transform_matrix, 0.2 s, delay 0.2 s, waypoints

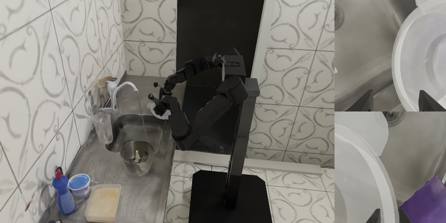R 443 -127 138, 41 49 -77, 41 -85 -33, 14. L 423 72 192, 36 -52 -78, -47 -82 33, 36. Camera 161 1562 1226, 11 -82 -56, -99 -14 0
right matrix: 0.816 0.407 0.410 0.443 0.179 -0.853 0.491 -0.127 0.549 -0.327 -0.769 0.138; gripper: 0.014
left matrix: 0.804 -0.474 0.358 0.423 -0.250 -0.817 -0.520 0.072 0.539 0.329 -0.775 0.192; gripper: 0.036

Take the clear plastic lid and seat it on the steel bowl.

right matrix: 0.819 0.403 0.408 0.443 0.178 -0.855 0.488 -0.128 0.545 -0.327 -0.772 0.139; gripper: 0.000
left matrix: 0.807 -0.474 0.354 0.429 -0.250 -0.815 -0.522 0.060 0.536 0.333 -0.776 0.175; gripper: 0.038
